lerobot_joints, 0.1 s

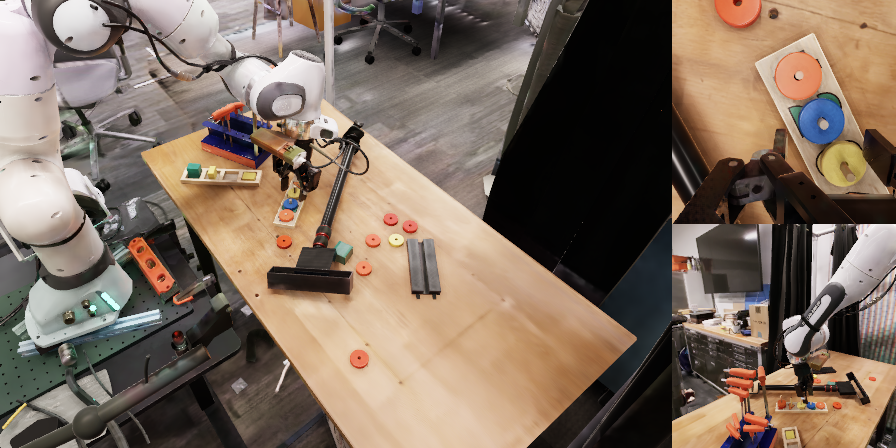R joints -4 16 1 -127 -6 131 -14, 492 -39 50, -23 -8 -97, -28 96 -1, 53. Camera 82 -814 862, 39 56 -73, 82 -57 0
{"j1.pos": -3.8, "j2.pos": 16.1, "j3.pos": 1.0, "j4.pos": -126.9, "j5.pos": -5.8, "j6.pos": 130.6, "j7.pos": -14.4, "grip.pos": 66}

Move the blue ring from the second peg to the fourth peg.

{"j1.pos": -4.3, "j2.pos": 13.7, "j3.pos": 1.3, "j4.pos": -129.6, "j5.pos": -5.0, "j6.pos": 132.8, "j7.pos": -16.6, "grip.pos": 66}
